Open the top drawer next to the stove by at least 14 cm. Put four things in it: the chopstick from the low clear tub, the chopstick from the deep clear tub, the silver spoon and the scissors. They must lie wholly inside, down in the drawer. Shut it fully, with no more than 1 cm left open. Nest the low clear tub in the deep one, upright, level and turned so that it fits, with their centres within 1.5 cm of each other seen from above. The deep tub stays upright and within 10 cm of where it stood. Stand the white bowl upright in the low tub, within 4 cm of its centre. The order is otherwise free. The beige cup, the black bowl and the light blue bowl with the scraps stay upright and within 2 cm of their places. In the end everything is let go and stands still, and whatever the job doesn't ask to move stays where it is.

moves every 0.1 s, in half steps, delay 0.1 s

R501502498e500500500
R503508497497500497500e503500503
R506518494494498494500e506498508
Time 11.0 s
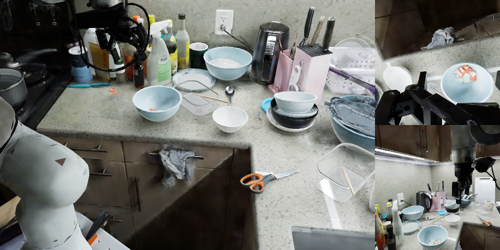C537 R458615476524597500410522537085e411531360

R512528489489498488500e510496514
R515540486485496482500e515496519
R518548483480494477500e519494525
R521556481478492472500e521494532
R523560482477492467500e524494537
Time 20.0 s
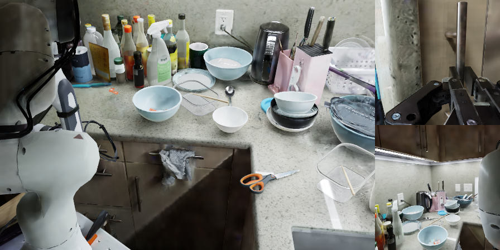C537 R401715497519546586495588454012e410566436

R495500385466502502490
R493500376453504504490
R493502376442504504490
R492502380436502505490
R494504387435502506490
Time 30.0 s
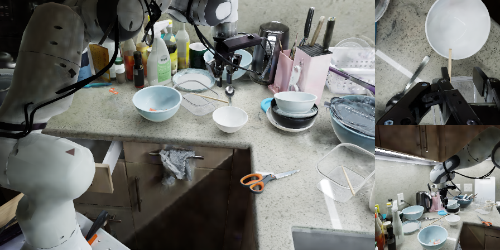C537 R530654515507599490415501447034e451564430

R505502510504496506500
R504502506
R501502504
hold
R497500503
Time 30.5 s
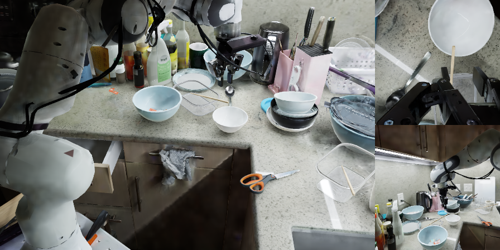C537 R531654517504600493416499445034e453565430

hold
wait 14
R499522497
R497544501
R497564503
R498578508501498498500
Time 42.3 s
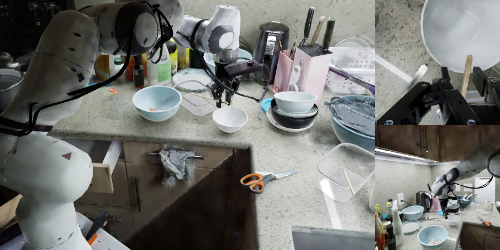C537 R531676516503600491415498447034e457572433

R511506506
R511506506
R510504503
R506504502
R504502501
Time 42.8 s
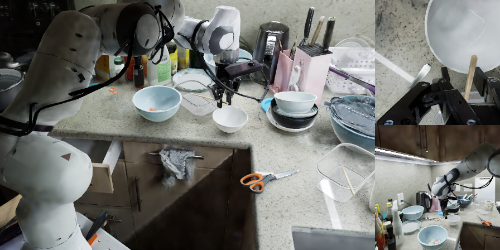C537 R532677516505600492416500446034e457572432

hold
hold
hold
hold
hold
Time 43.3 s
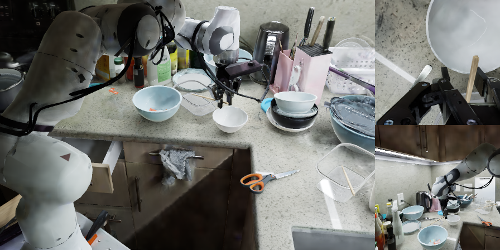C537 R532677516505600492415500447034e458572432

hold
R495498496500498500494
R492496493500498500494
R488494490500498500495
R483492488
R483492486500500500472
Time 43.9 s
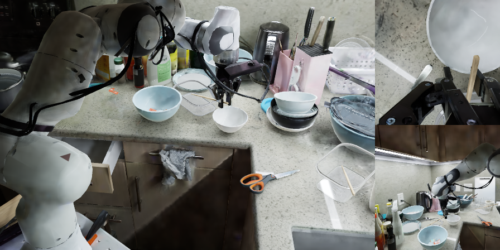C537 R532677516505600492415500447028e458572432

R483492486499500502472
R483492486499500502472
R483490486499500502480
R483490486499500502489
R483490486499500502495
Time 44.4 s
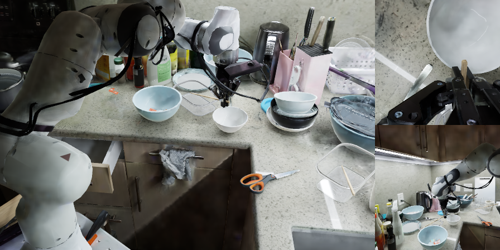C537 R532677517506600492415501447005e458572432

R483490486499500502495
R487492487500500500495
R492494491
R496498492
R501500496
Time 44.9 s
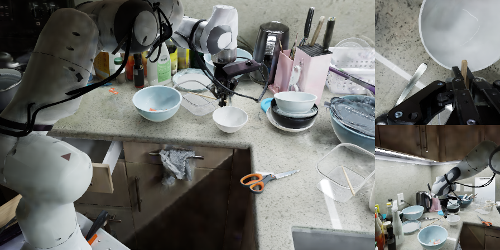C537 R530676515505600492415500447005e457569431

R505502497
R506502500
R506502502
R506502502
R505502504
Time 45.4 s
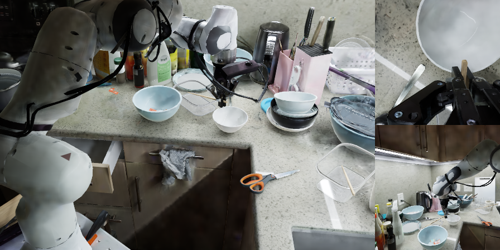C537 R530676514505600492415500447005e456568431

R503502503
R503502503
R503502503
R503502503
R503502503
R503502503
R503502503
R503502503
R503502503
R503502503
R503502503
R501502503
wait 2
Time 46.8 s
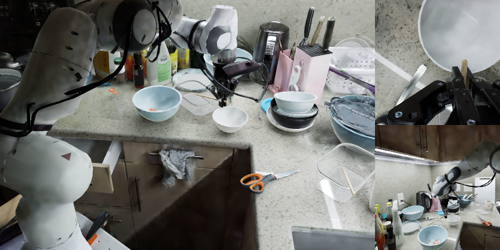C537 R530676515506600492415501447005e456569431

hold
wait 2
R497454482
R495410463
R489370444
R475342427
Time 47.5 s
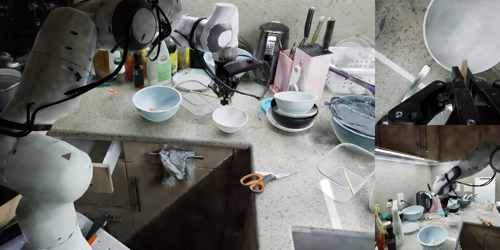C537 R532672514507599492415502447005e456567430

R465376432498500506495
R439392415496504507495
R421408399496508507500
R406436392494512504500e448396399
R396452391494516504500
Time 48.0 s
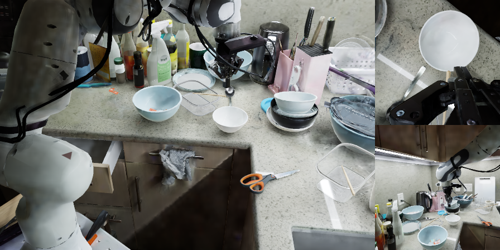C537 R530650505508599491413502450000e451554421

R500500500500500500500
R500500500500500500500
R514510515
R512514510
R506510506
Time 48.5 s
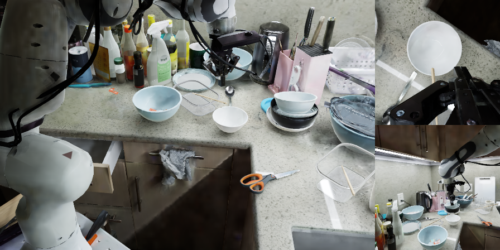C537 R526646500508599490411502454000e448548415

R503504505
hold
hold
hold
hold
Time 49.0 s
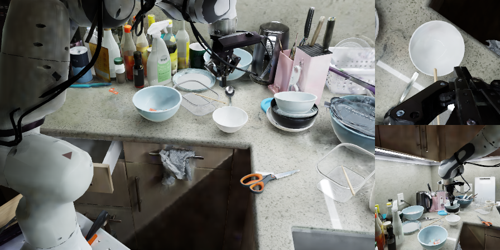C537 R527646500508599490411502454000e449549416

hold
hold
hold
hold
R497518516501498503530
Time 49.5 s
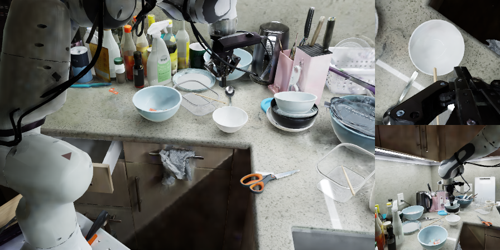C537 R527647501508599490412502453000e449549416

R497536535501498503530
R496554551503498503527
R498568566503498503519
R500574573504500506510
R500574578506502506500
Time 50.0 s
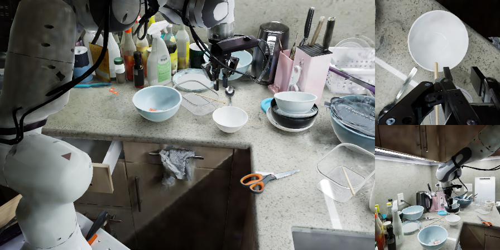C537 R526653505507599489413501450029e451553420

R502572578506502506500
R503570576508502507500
R504550560507502504500
R503550549507502504500
R502548539507504504500
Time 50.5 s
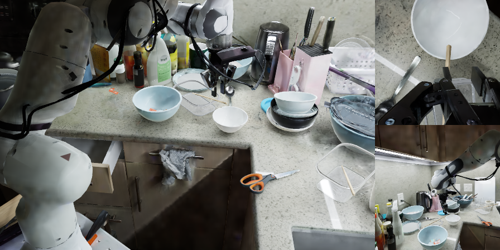C537 R526665515506599490414500449030e455563428

R500548534507504504500
R500538527505504504500
R500534521505504504500
R498530518506504502500e513518504
R497528516508504502500
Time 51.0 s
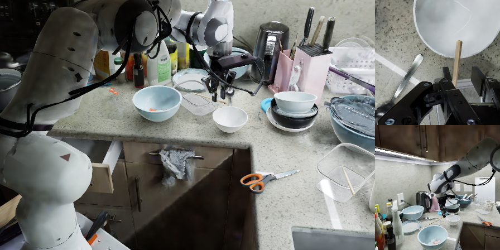C537 R526672518505599490414499449030e456569431

R498526512506504502500
R502524507
R501524504
R498526506
R498522506
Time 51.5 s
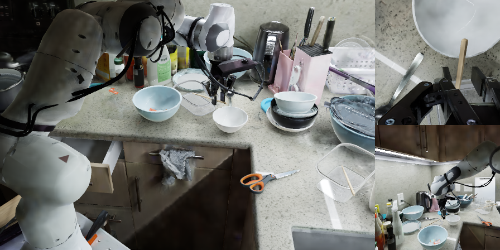C537 R526676519503600492414499449030e458570431

R498516506
R499512504
R499506504
R499506504
R499504504
R499506504
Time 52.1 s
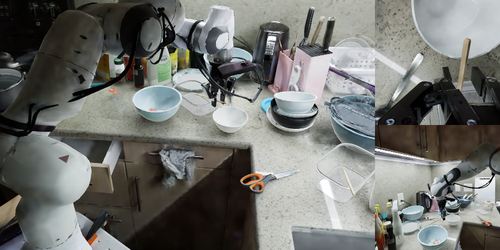C537 R526678519503600493414499449030e458571431

R497504501
R497504501
hold
hold
hold
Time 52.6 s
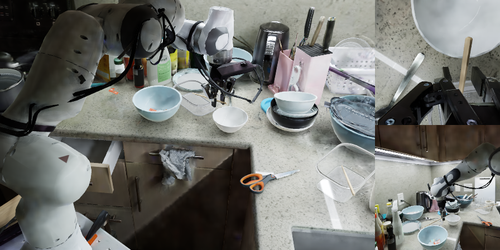C537 R526678520504600493413500451030e459571432

hold
R498498499500500500470
R498498499500500500470
R498498499500500500472
R498498499500500500482
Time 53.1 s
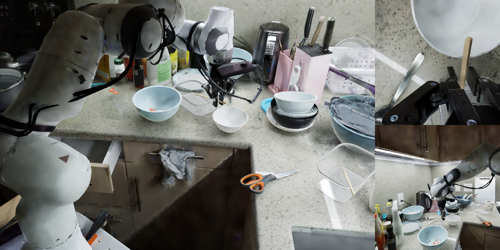C537 R526678520504600493413500451014e459571432

R498498499500500500491
R499498497500500500493
R499498497500500500493
R499498497500500500493
hold
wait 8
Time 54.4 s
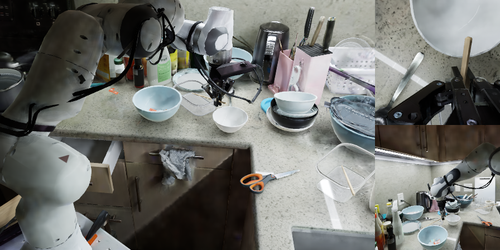C537 R526678520504600493413500451007e458571432

hold
hold
R500492500
R499486502
R499480502
R500474500
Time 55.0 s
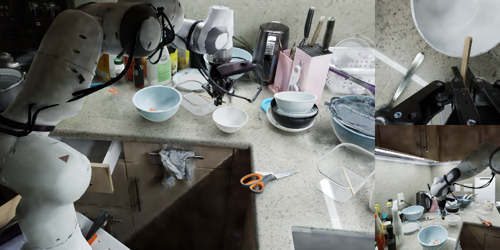C537 R526677520504600493413500451007e458571431

R499480497
R497488495
R496496494
R494500494
R494500494
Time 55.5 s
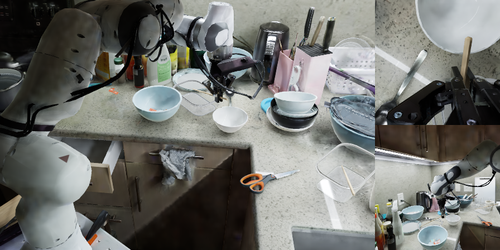C537 R527674520505600495413502451007e458569431

R496500494
hold
hold
hold
R501498503
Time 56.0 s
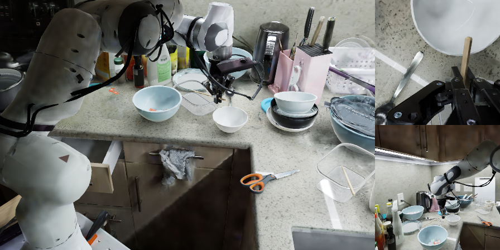C537 R526675519504600493413500451007e458569431

R503498503
R503498503
R503500503
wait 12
R503476499
R501450496
R497406478
R493372458
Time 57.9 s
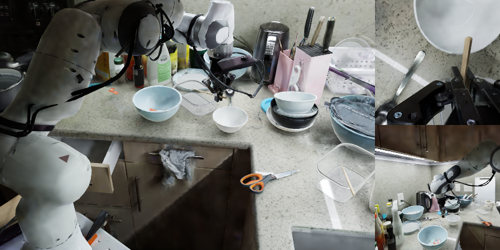C537 R527672520504600493413500451007e457568430

R473354426498502499493
R456352402497504501493
R455396412
R439432407496506501493
R431464407494510498493
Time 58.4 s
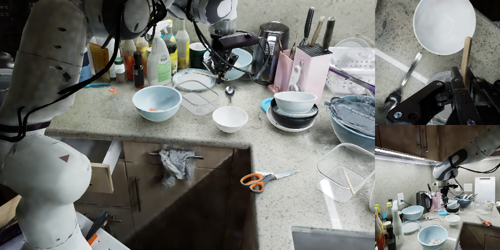C537 R525649512503600494412499453007e454556422

R422478402492514498493
R432484417495512496493
R430486417497512495493e459430420
R429488414498514493493
R422492410498516493493
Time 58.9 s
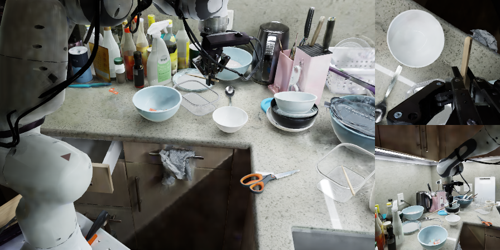C537 R516645500501599488409496459007e447546413

R432494424500514494493
R428494422502514494493
R426494422502514494493
R418496415500516494493
R429494427501512492493
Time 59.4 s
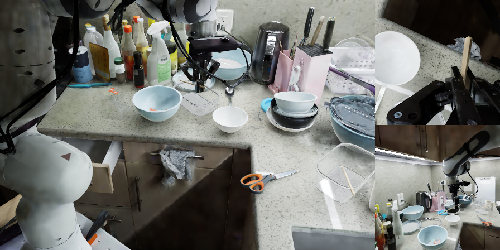C537 R506645488500599485405495469007e442539403

R427494426501512492493
R426494424501514492493
R420496416501516492493
R433496428502512492493
R431496427502512492493
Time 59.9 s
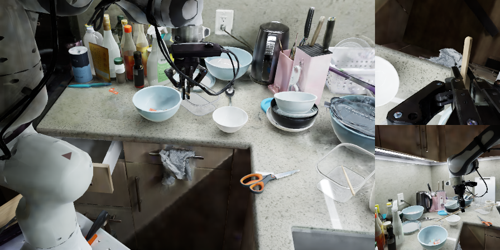C537 R495644476499598482403495478007e437534393

R428496424502514492493
R422498416501516492493
R433498428501512490493
R429498427501510490493
R425500428501512490493
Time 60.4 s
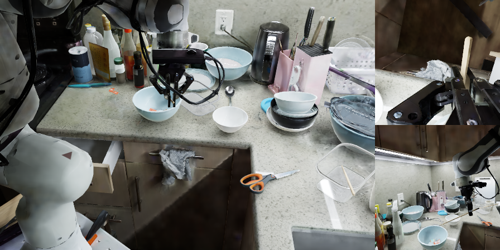C537 R485644465498598480401495487007e432531382

R418504421501514492493
R432504432501510492493
R427506433501510492493
R423510433501512492493
R413514430499512491493
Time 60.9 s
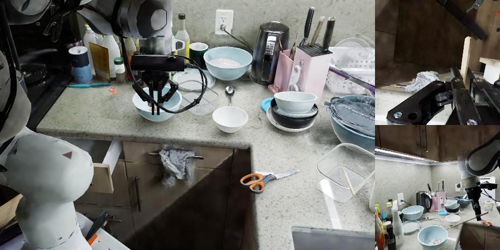C537 R473645456497598478400496495007e427529371

R425514440499510491493
R420518443498510493493
R417522446500510494493
R406528445499510496493
R418524455501508496493
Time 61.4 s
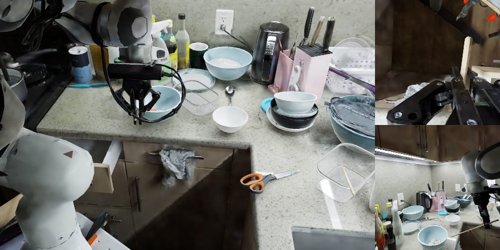C537 R461648448498597475400498501007e423529364

R416528460501508496493
R412532466501510496493
R405540469501510496493
R420536474503508497493
R420542481503506497493
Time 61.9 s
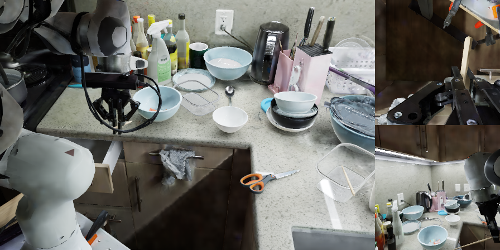C537 R447653443497596471400499506007e421530360

R419546484503506497493
R412552486503506497493
R426546487501506496493
R426550489501506498493
R425556493501506498493
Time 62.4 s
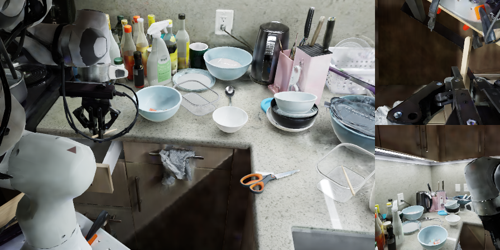C537 R433659441497595470400499508007e420530361

R418562495499506497493
R431554493
R430558496499506497493
R427560500501506498493
R420566502500506500493
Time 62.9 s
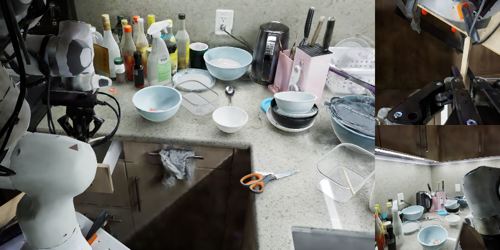C537 R420667442496595468400499509007e420529368

R435556500
R448562517
R461568536505506497493
R465576552507506498493
R470566541505504497493
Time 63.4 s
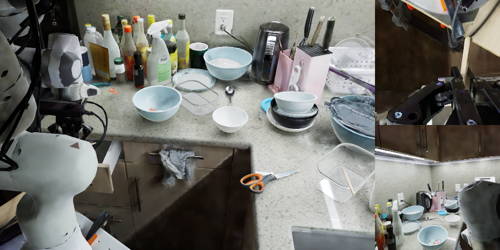C537 R411676445496595469401499511007e420530379

R478568548505502497493
R486568556508500496493
R491572568510500495493
R493560554508500496493
R497558562510502495493
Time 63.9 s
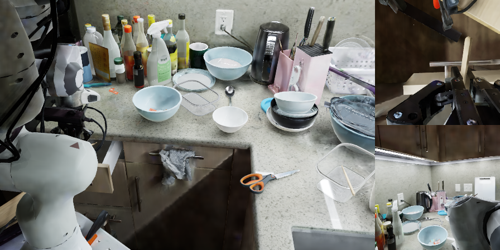C537 R407687455495596473401499512007e422534395

R503554570514502496493
R507552582516502495493
R508542566514500496493
R508546568514500494493
R507548571518502495493
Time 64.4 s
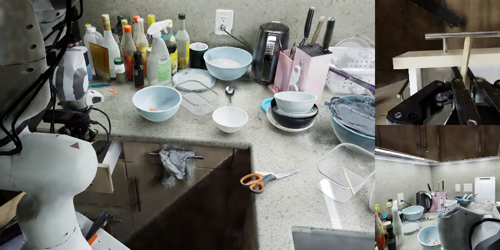C537 R408695468496598480401499513007e424539408

R504552579521502494493
R501544561516502495493
R499558550523500495493
R495572541529500495493
R496580532532500493493
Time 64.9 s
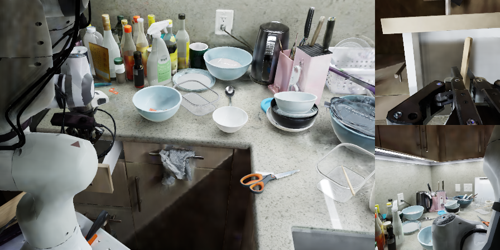C537 R410703481498600492401499515007e424546418

R493568517525502495493
R490560505522500497493
R489548501522500497493
R490540499520500498493
R489534494518500497493
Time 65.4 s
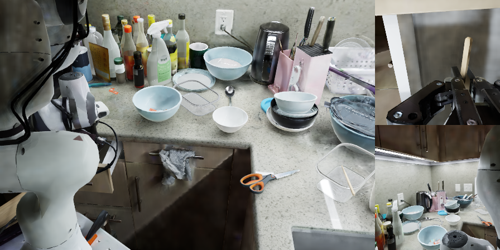C537 R411716486501600506401500516007e418554428

R488526490515500499493
R488520490515500500493
R489516488513500500493
R490514486512500502493
R490514486510500501493
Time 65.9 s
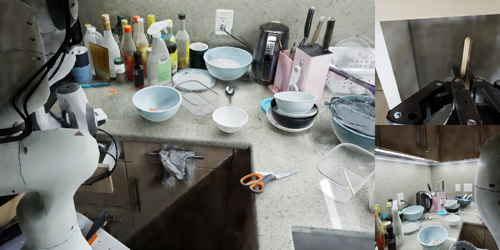C537 R411722488503599514401501515007e412560432

R490512486510500501493
R490506484508502502493
R490500486506502502493
R490494486
R491490489
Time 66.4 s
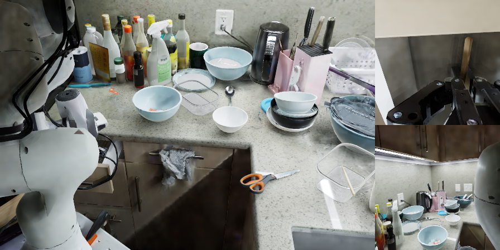C537 R411725487503599517401501515007e409563434

R489490488
R489490488
R490492486
R494492486
R499494489
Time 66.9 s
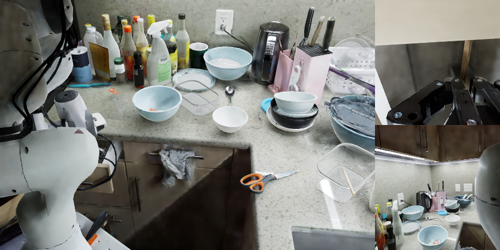C537 R409724487503598518401500515007e408563433

R502492494
R503492499
R501492503
R499492502
R500496500
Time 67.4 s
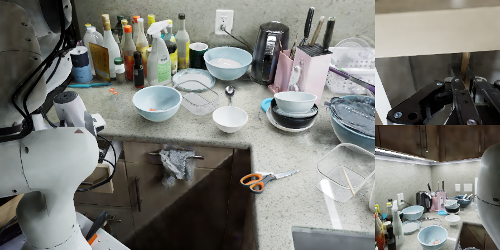C537 R409724486503598519401500516007e408563433

hold
hold
hold
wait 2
R500502500498500499514
R500500500498500499512
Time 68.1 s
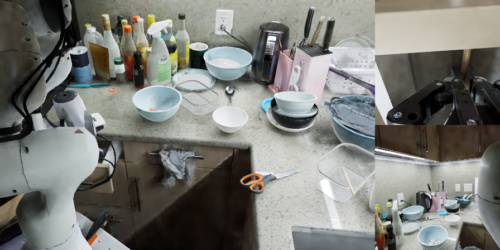C537 R409723486503598519401500516007e408562433

R500500500500500500512
hold
hold
hold
R498450493493498502500
R497402484487498502500
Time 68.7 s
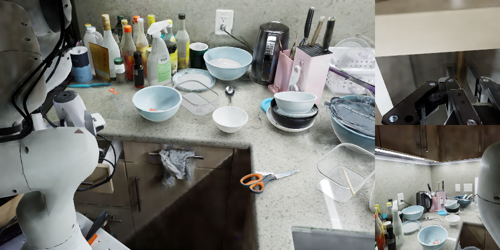C537 R410723486503598518401500516019e409561431

R495358475480496504500
R497326470480496504500
R503360472486496504500
R520362464487496502500e563406375
R528370459484496503500
